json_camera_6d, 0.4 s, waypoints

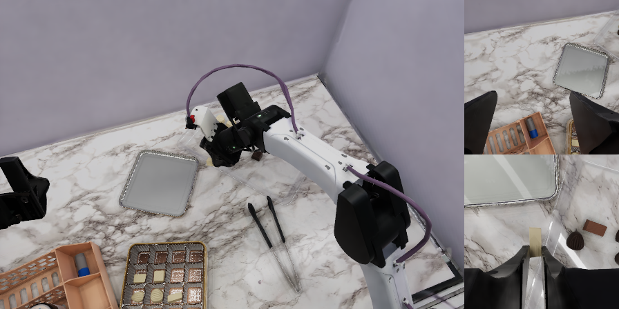R -42 11 776, -63 26 73, 28 -80 53, 13. L -351 49 474, -13 -54 83, 99 -13 7, 87. Camera 765, 0 -53 -85
{"right": {"position": [-0.042, 0.011, 0.776], "rotation": [-0.723, -0.536, -0.436, 0.279, -0.804, 0.526], "gripper": 0.013}, "left": {"position": [-0.351, 0.049, 0.474], "rotation": [-0.066, -0.831, -0.553, 0.989, -0.127, 0.073], "gripper": 0.087}}

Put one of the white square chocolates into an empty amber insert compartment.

{"right": {"position": [-0.098, 0.122, 0.670], "rotation": [-0.777, -0.423, -0.467, 0.157, -0.848, 0.507], "gripper": 0.000}, "left": {"position": [-0.350, 0.049, 0.474], "rotation": [-0.066, -0.831, -0.553, 0.989, -0.127, 0.073], "gripper": 0.087}}
